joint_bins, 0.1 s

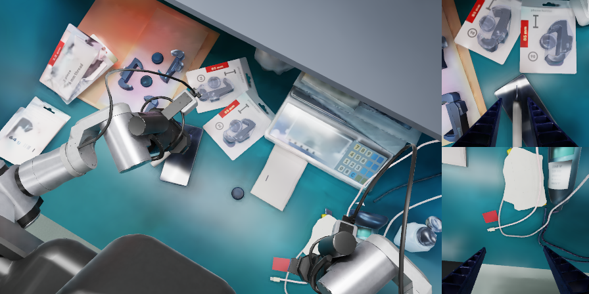R joints -60 -82 65 -133 -79 77 -31, 235 -251 139, 0 0 -100, 16 -99 0, 89. L joints -15 35 -22 -118 24 80 68, 390 180 65, 47 -14 -87, -29 -96 0, 40. Camera 166 -53 1092, 22 12 -97, 50 -87 0

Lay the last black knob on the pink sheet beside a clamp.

128 128 128 128 128 128 128 221 127 125 122 125 124 131 128 99
